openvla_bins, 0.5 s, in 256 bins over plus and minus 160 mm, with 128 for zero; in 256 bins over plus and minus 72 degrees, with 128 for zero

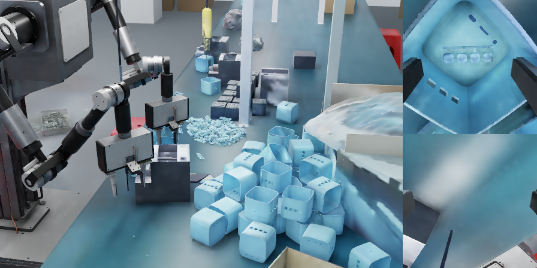R -206 151 1545, 2 90 43, -82 26 -52, 82. L -120 31 1931, -2 91 42, -80 24 -55, 59. Camera 881, 0 -91 -41

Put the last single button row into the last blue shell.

128 128 128 128 128 128 255 203 99 128 127 148 137 181
